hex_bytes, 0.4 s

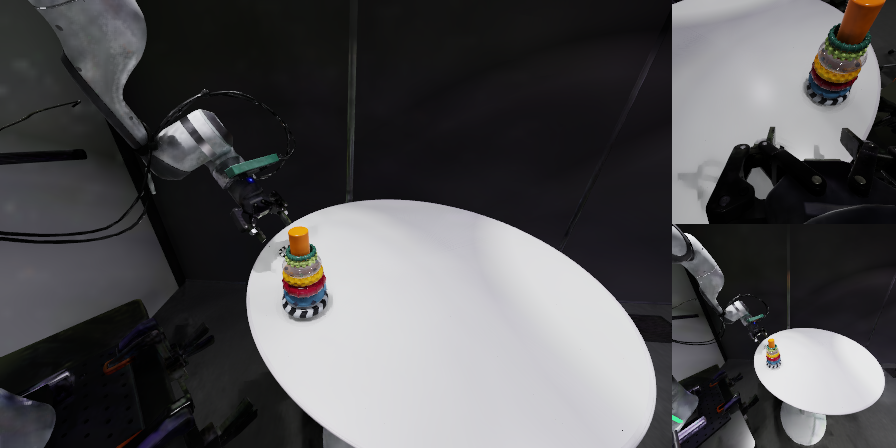R -159 321 544, 60 71 -37, -55 4 -83, 88. Camera 428, -1 48 88, 100 2 0

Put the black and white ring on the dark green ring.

5B86AF7B97F2800802003
